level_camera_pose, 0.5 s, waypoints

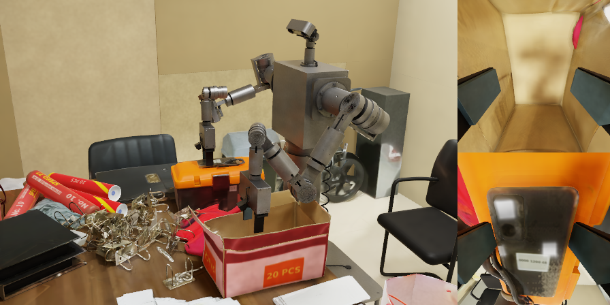R -87 731 1913, 2 99 -11, -19 11 97, 82. L 78 741 1384, -2 100 -1, -33 0 94, 82. Camera 934, 0 34 94, 100 0 0
R478683728502599489481511597082 L519685596498600499467500594082

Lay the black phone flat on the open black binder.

R478683729503599488480512597082
